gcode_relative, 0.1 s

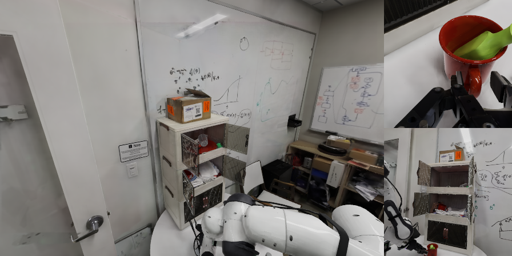R 632 44 60, 68 -46 -58, -56 -83 0, 40. Camera -21 505 1105, 84 -44 -31, -47 -88 -2

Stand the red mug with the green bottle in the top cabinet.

G91 G1 X-0.1 Y0.7 Z0.1 A0.0 B0.0 C0.0 S0.0
